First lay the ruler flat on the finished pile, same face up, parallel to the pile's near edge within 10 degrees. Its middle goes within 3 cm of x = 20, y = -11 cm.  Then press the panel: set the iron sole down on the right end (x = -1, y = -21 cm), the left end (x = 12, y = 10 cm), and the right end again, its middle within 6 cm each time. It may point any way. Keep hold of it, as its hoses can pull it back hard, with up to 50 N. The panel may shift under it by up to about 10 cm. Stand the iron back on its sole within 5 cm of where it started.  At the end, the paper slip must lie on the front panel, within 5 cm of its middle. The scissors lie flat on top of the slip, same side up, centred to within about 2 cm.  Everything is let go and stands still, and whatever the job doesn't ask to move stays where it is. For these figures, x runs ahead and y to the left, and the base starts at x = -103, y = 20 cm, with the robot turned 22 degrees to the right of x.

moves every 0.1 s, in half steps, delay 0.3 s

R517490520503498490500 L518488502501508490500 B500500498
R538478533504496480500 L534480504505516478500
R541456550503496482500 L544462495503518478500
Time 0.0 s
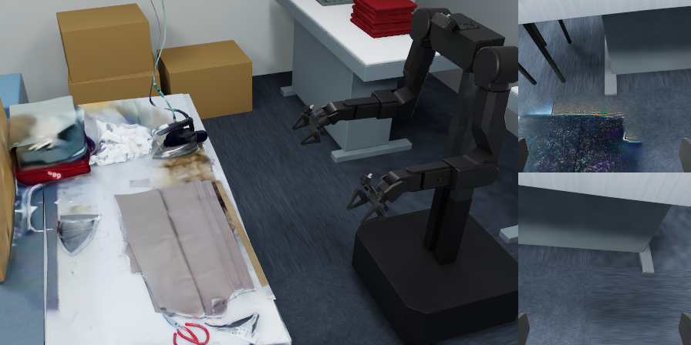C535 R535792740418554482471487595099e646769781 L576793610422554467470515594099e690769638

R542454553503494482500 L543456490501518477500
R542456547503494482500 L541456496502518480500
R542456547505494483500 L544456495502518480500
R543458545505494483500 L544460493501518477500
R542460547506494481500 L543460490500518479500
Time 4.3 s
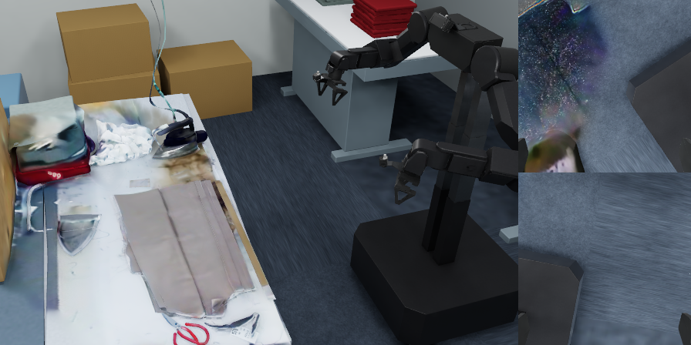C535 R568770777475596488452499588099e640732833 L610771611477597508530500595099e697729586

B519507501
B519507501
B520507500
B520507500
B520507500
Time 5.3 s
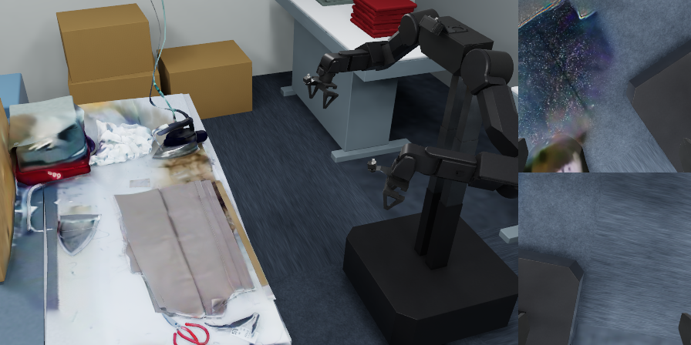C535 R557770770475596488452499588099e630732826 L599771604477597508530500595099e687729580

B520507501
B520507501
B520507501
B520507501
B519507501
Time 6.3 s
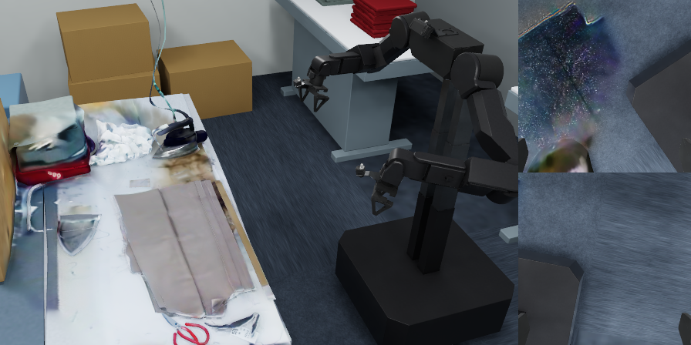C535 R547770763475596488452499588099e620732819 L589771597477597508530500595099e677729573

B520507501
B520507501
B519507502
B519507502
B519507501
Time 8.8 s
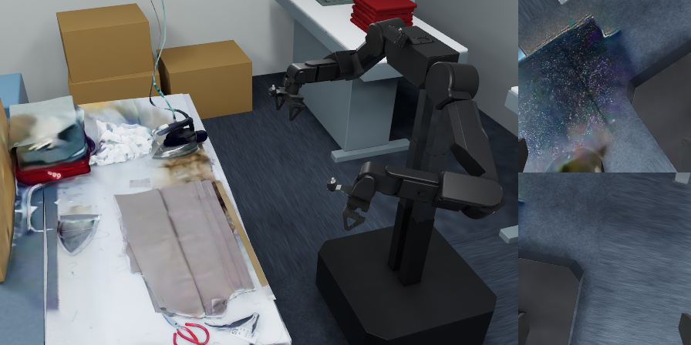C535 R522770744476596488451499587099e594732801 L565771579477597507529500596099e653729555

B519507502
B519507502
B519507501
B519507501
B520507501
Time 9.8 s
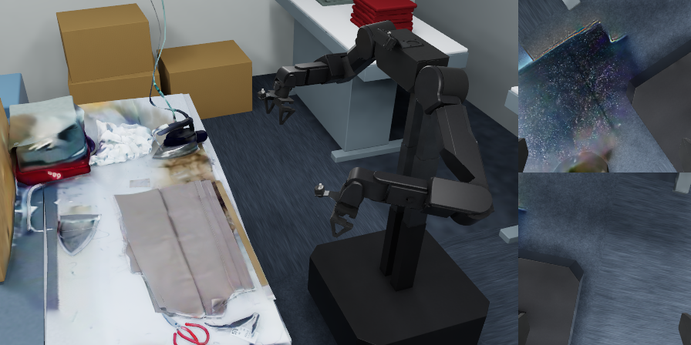C535 R511770737476596488451499587099e583732794 L555771571477597507529500596099e643729548

B519507501
B519507502
B520507502
B520507501
B520507501
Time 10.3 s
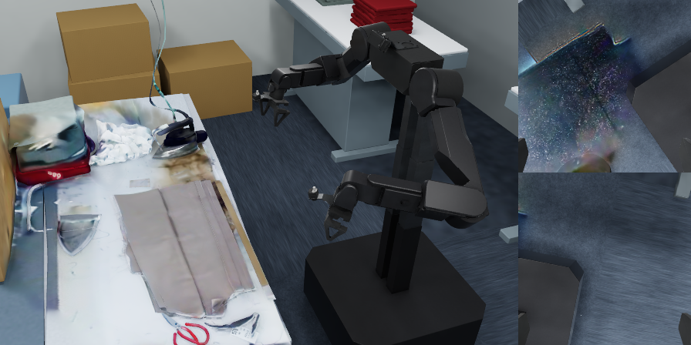C535 R506770733476596487451499587099e578732790 L550771568477597507529500596099e638729544

B520507501
B519507502
B519508502
B519508502
B519507502
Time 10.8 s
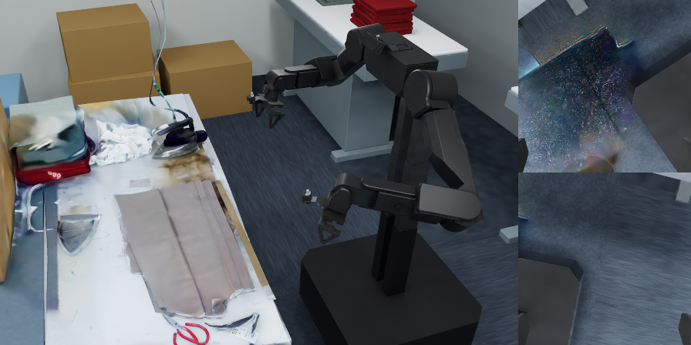C535 R501770729476596487450499587099e573732786 L545771564477597507529500596099e633729541

B520507501
B520507501
B520507502
B519507502
B519507502
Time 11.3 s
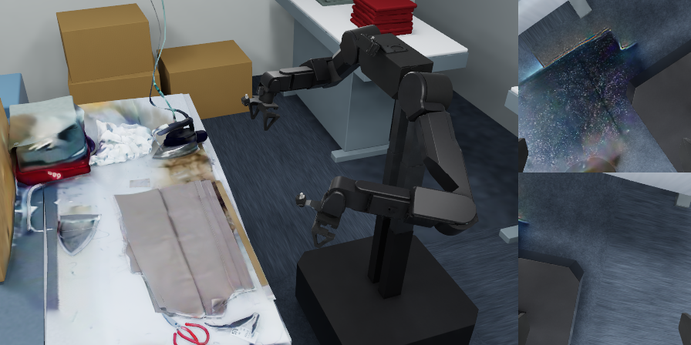C535 R496770725476596487450499587099e567732783 L541771560477597507528500596099e629729537

B519507501
B519507501
B520507501
B520507502
B520507502
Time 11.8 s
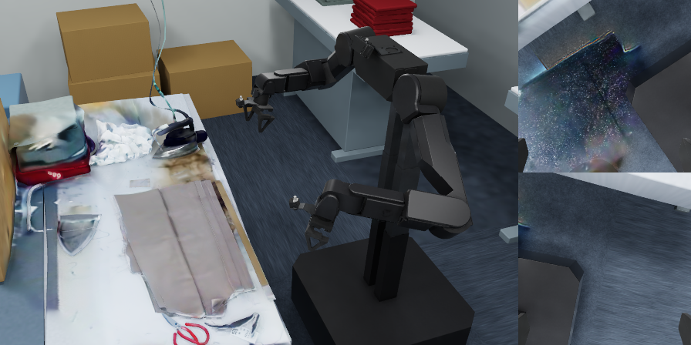C535 R491770722476596487450499587099e562732779 L536771557477597507528500596099e624729533

B520507502
B519507502
B519507501
B519507501
B519507501
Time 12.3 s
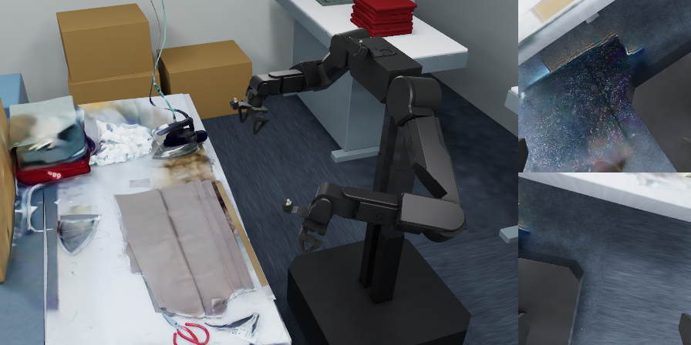C535 R486770718476596487450499587099e557732775 L531771553477597507528500596099e619729530

B520508502
B520508502
B520508501
B520507501
B519507502
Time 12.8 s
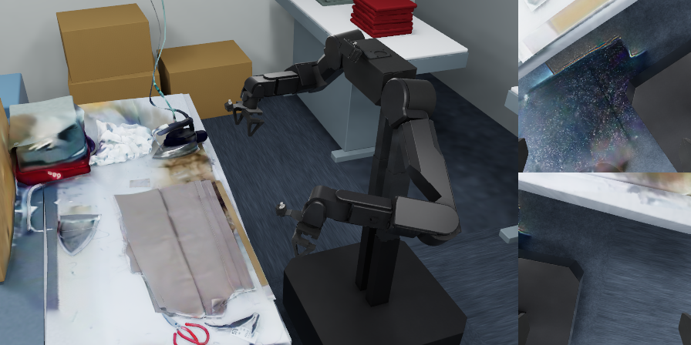C535 R481770714476596487450499587099e552732772 L526771549477597507528500596099e614729526

B519507502
B519507502
B519507502
B520507501
B520507501
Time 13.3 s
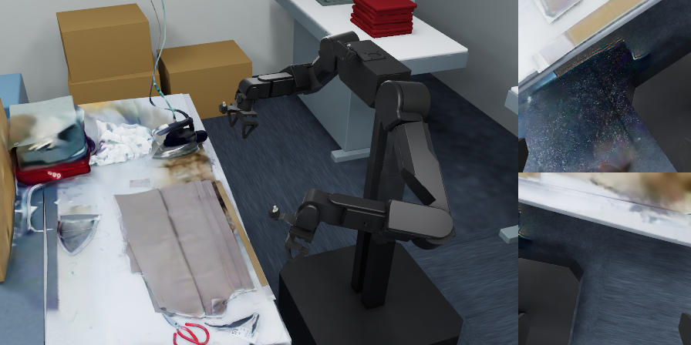C535 R476770710476596487450499586099e547732768 L522771545477597507528500596099e610729523

B520507502
B520507502
B519507502
B519507502
B519507501
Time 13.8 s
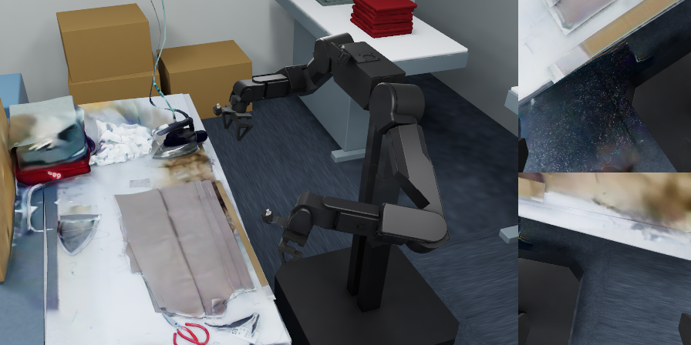C535 R471770706476596487450499586099e542732764 L517771541477597507528500596099e605729519

B519507501
B519507501
B520507502
B520507502
B520507502
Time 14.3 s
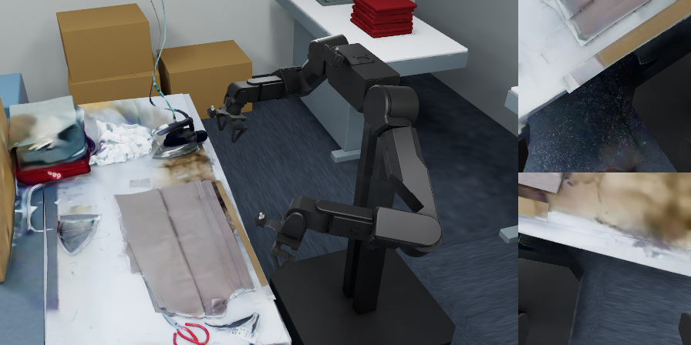C535 R466770702476596487449499586099e536732760 L512771538477597507527500596099e600729515

B520507501
B519507501
B519507502
B519507502
B519507501
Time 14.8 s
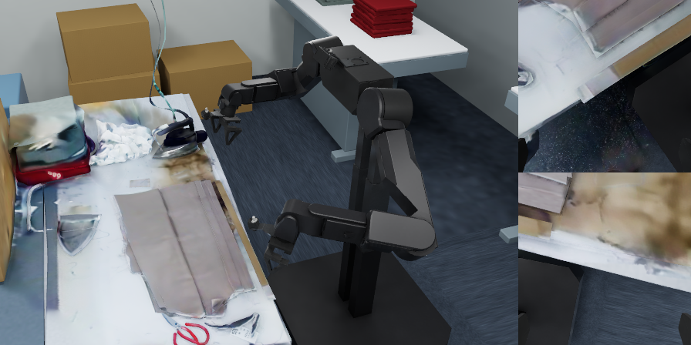C535 R460770699476596487449499586099e531732757 L507771534477597507527500596099e595729512

B520507502
B520508502
B520508502
B520508501
B519507501
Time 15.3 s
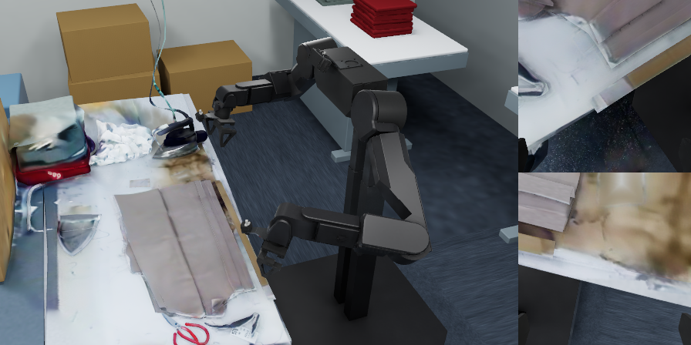C535 R455770695476596487449499586099e526732753 L502771530477597507527500596099e591729508

B519507501
B519507502
B519507502
B520507502
B520507502
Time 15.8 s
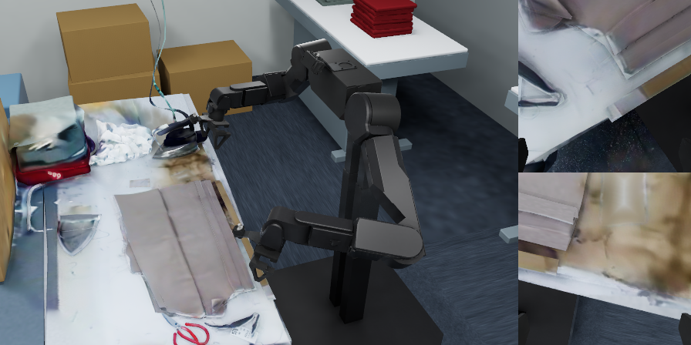C535 R450770691476596487449499586099e521732749 L498771526477597507527500596099e586729504

B520507501
B520507501
B519507502
B519507502
B519507502
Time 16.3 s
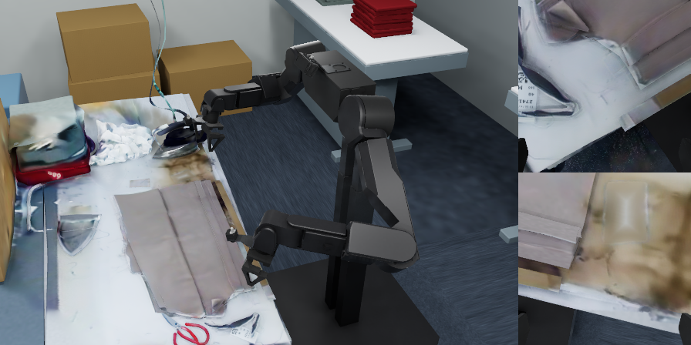C535 R445770687476596487449499586099e516732745 L493771523477597507527500596099e581729501

B519507501
B520507501
B520507501
B520507502
B520507502
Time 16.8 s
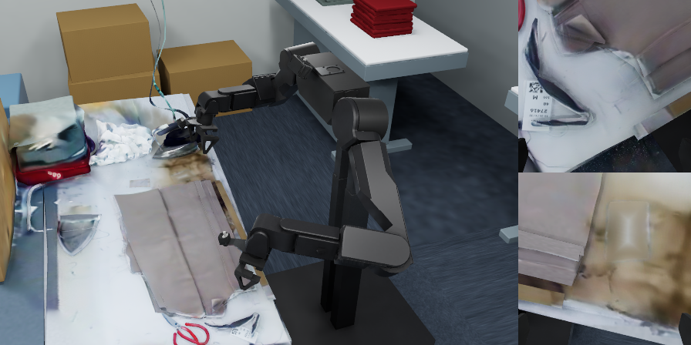C535 R440770683476596487449499586099e511732742 L488771519477597507527500596099e577729497

B519507502
B519507502
B519507501
B519507501
B520507501
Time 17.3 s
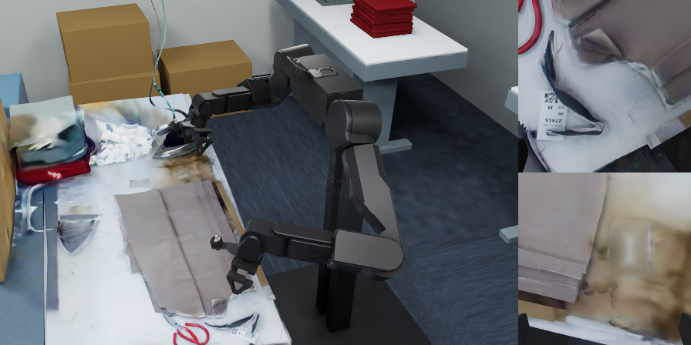C535 R435770679476596487449499586099e506732738 L483771515477597507526500596099e572729493

B520507502
B520507502
B520508502
B519508502
B519508501
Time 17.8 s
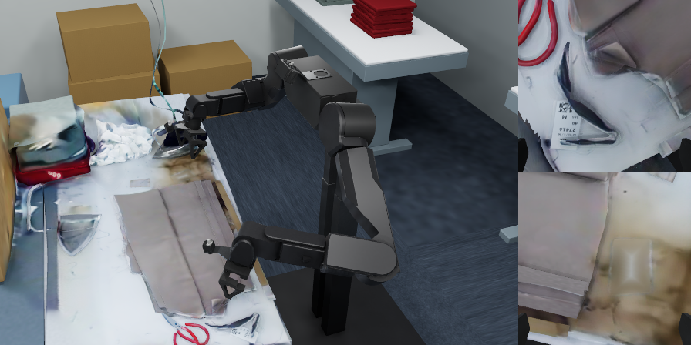C535 R430770675476596487448499586099e501732734 L479771511477597507526500596099e567729490

B519507501
B520507502
B520507502
B520507501
B520507501
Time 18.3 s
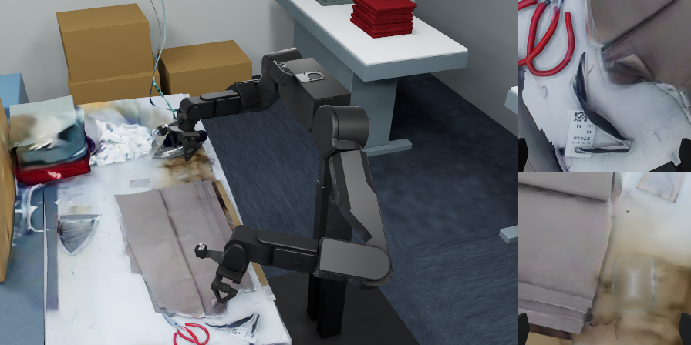C535 R425770671476596487448499586099e496732730 L474771507477597507526500597099e562729486

B519507502
B519507502
B519507502
B519507501
B520507501
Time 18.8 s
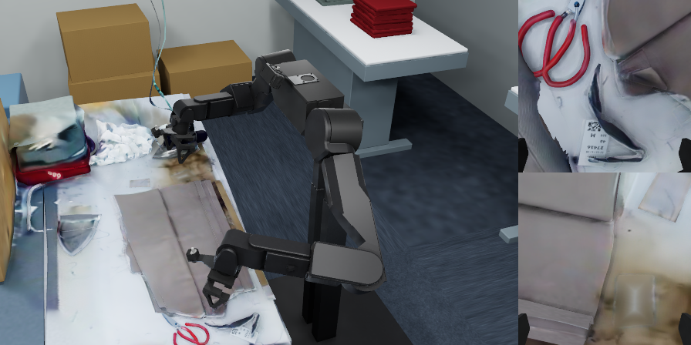C535 R420770667476596487448499586099e490732726 L469771503477597507526500597099e558729482

B520507501
B515506501
B510504501
B505503501
hold
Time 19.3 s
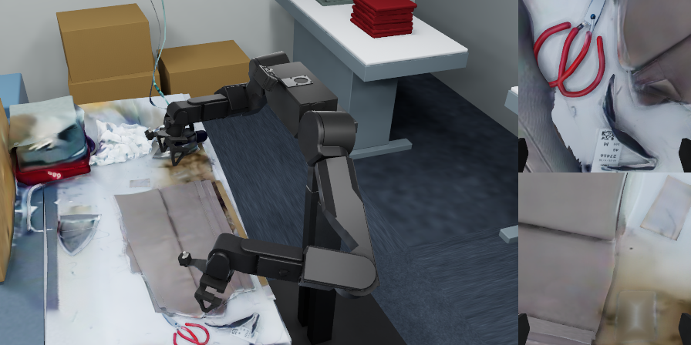C535 R415770663476596487448499585099e486732723 L464771500477597507526500597099e553729479

hold
hold
R524506485503484499460
R546510472507470498460
R566516464508462496460e486452527
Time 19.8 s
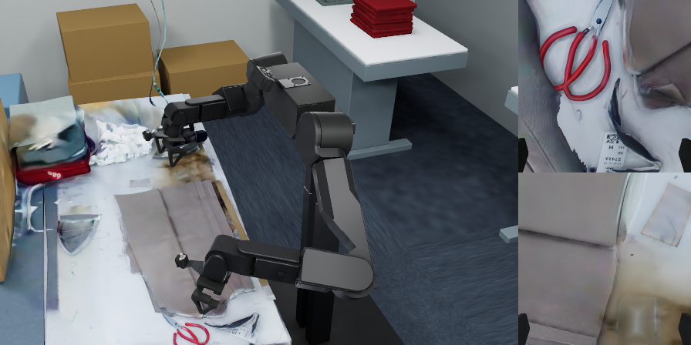C535 R414770662476596487448499585099e484731722 L463771498477597507526500597099e552729478

R566514464510462497476e475440529
R566510475514460497492
R564512463510460497500
R563512459505462498500e473478503
R563512461505462498500e466474501
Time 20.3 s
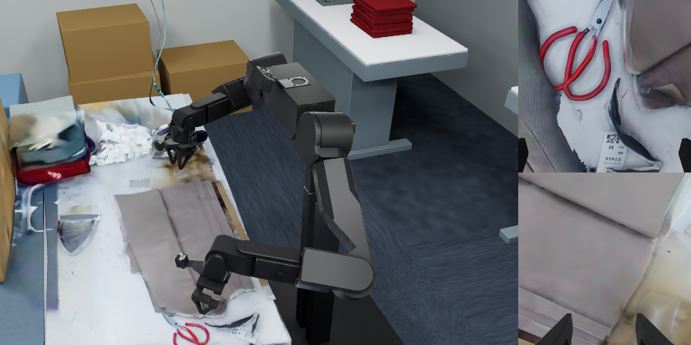C535 R425774656482597487428496569041e481725725 L463771498477597507526500597099e552729477

R558506470511460500500
R553506466509462499500
R559508460507462498500
R559508455504464499500e464510481
R561508454503462497500e459508477
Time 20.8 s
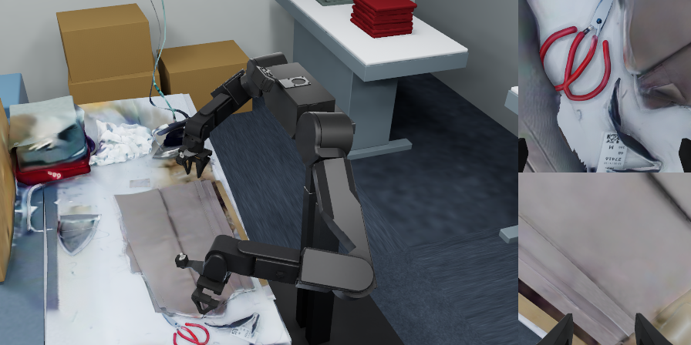C535 R440778648489599490409494542041e476722725 L463771498477597507526500597099e552729477

R557506461505460498500
R556508463505464498500
R560510456503462497500
R561508454503462497500e462530459
R555508458504464499500e454522456
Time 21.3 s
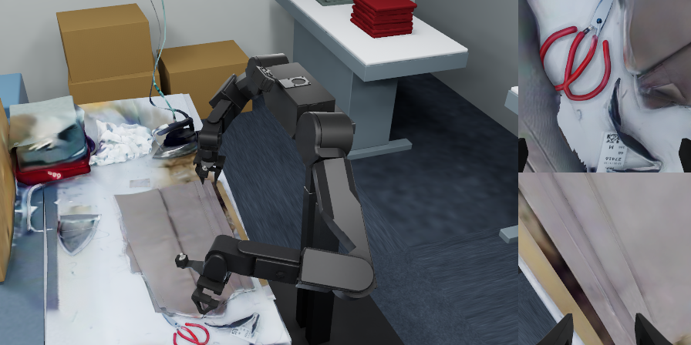C535 R455782639495600495401495511041e469726720 L463771498477597507526500597099e552729477

R530502475502476501500
R533504474501480498500
R533506480504478499500
R531506473500478500500
R519502483500486500500
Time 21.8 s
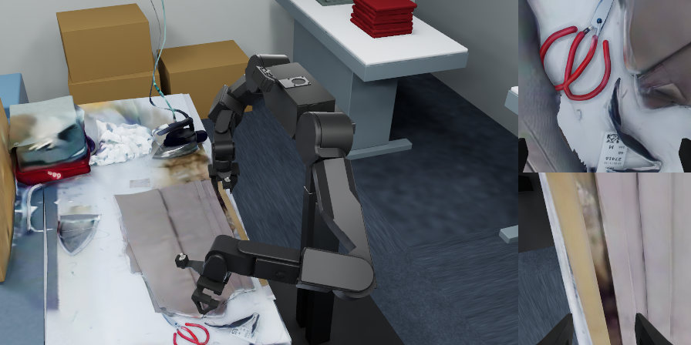C535 R467785631499600499401498484041e463733711 L463771498477597507526500597099e552729477

R512510491500494500500e469492480
R502514494e467488484
R497516501501496503500
R499516502
R497520503504498501500
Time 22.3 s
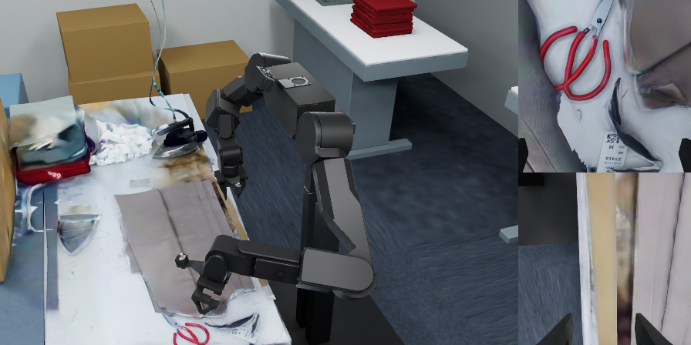C535 R473787627500600499404500472041e456733705 L463771498477597507526500597099e552729477

R497520503e481492489
R500520500e476490485
R492512499
R493508502
R496506501
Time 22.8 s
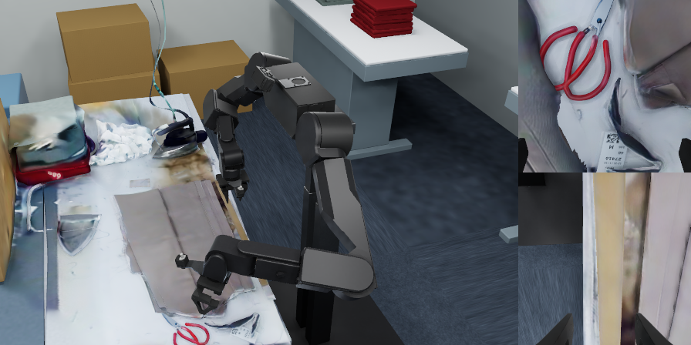C535 R474790627501600499404500470041e454733704 L463771498477597507526500597099e552729477

R496504501
R496504501
R496502501
R496500499
hold
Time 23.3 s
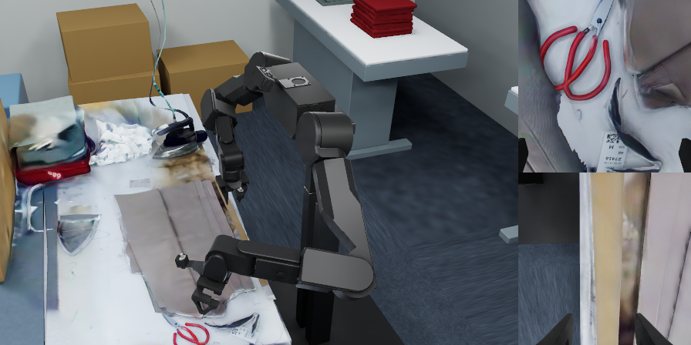C535 R474791627500600500405500470041e452732703 L463771498477597507526500597099e552729477

hold
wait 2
R500522500
R500538500
R504544506
R508532507
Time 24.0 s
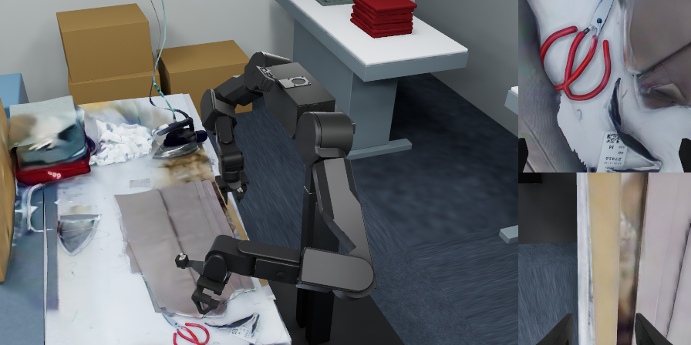C535 R473792627499600499405499470041e452732702 L463771498477597507526500597099e552729477

R512526508e494500492
R511524504e491500490
R505520504
R498512499
R500508500
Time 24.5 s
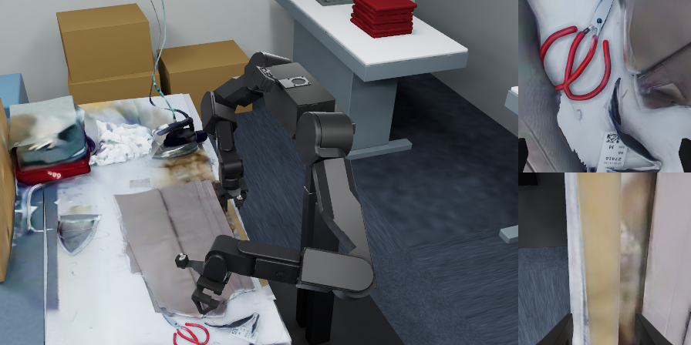C535 R473799627500600500405500470041e452733701 L463771498477597507526500597099e552729477

R501508503
R502508501e488496492
R504508501e486496491
R501506503
R502508501
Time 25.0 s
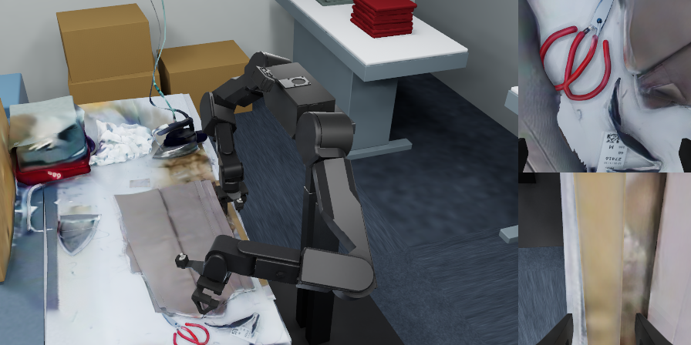C535 R473802627499600500404499470041e451733700 L463771498477597507526500597099e552729477

R504510501
R503514503
R503514503
R503514503
R503514503e494500494
R503514503e494500494
R503512503
R501512503
R503514503
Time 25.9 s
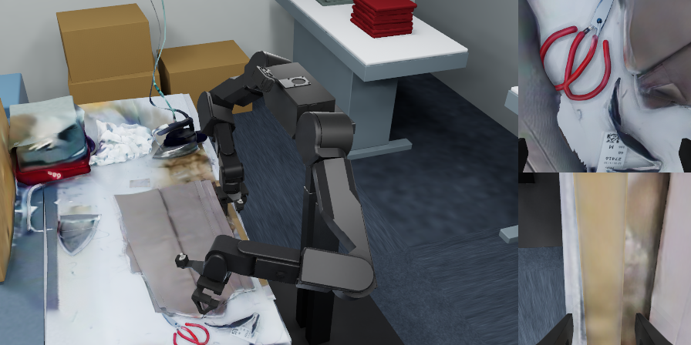C535 R473803627499600500405499470041e449733699 L463771498477597507526500597099e552729477

R503514503
R503512503503502499495
R503512503503502499495
R505512504503502499490
R505512504503500499490
R507512505501500496490
R511512506501500496490
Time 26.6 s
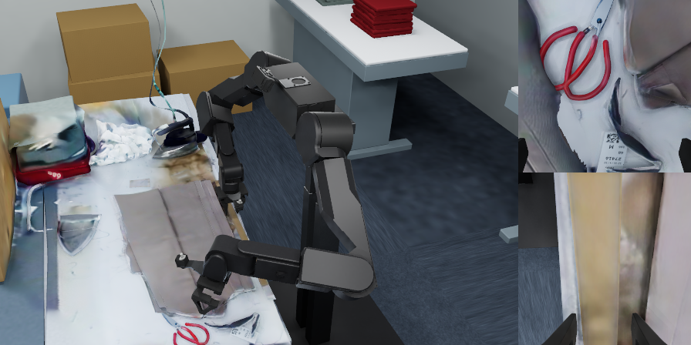C535 R472803626498600499405498470035e448732698 L463771498477597507526500597099e552729477

R511512506503500497495
R511510506503500497490
R511510506501502496490
R509510505501502496495
R508508507501502496490
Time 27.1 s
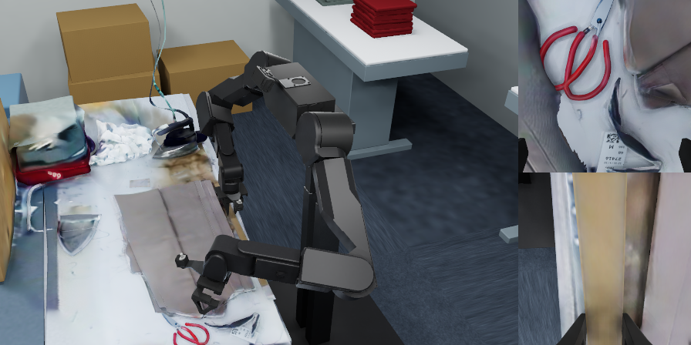C535 R472803626497600499405497470024e448732698 L463771498477597507526500597099e552729477

R506506506503502497495
R504506506503502497495
R504484506503502497495
R505460504501502496505
R503442499
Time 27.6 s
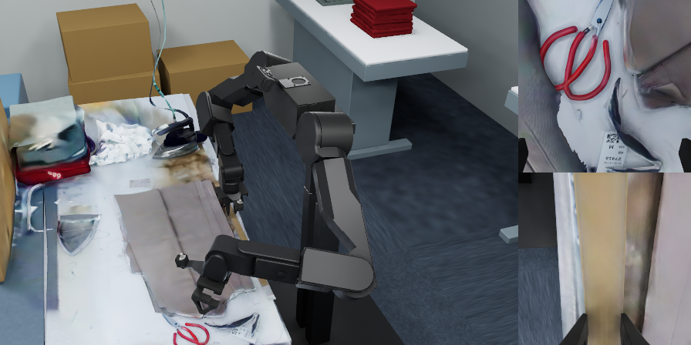C535 R472803626498600499405497470021e448732698 L463771498477597507526500597099e552729477

R500430494
R499452497
R501476498e490486503
R504492501e494492500
R505492504
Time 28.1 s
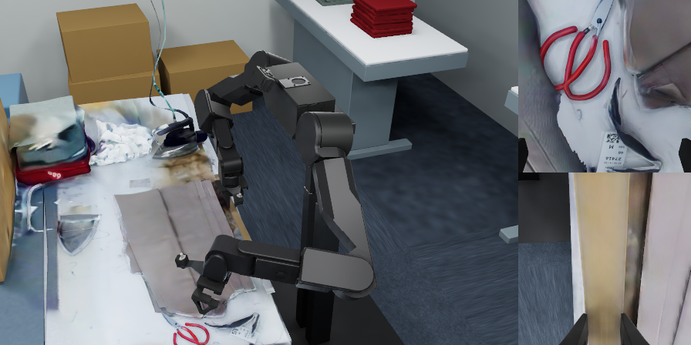C535 R473795626499600501405500470021e446730699 L463771498477597507526500597099e552729477

R509494505
R509494505
R507496505
R505498504
hold
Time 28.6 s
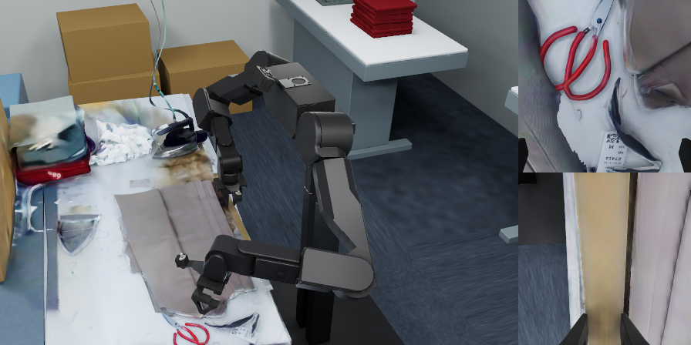C535 R472793626498600500404499471021e445729699 L463771498477597507526500597099e552729477

hold
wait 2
R474498495
R446498489
R414498484500500506500
R403502486501502509500
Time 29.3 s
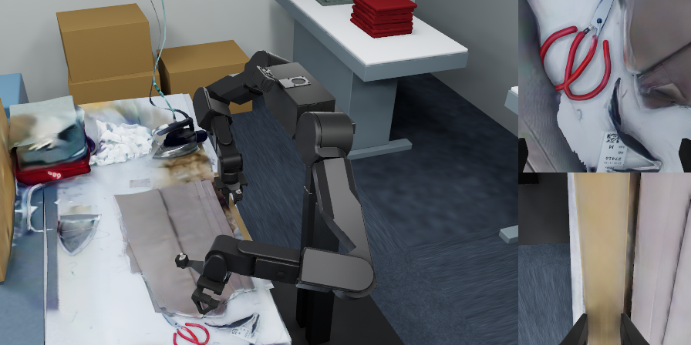C535 R473792626501600500405501470021e445728699 L463771498477597507526500597099e552729477

R410504491504504508500e463460485
R412504492504504506500e462460482
R410502491504500506500
R417504489
R416504487
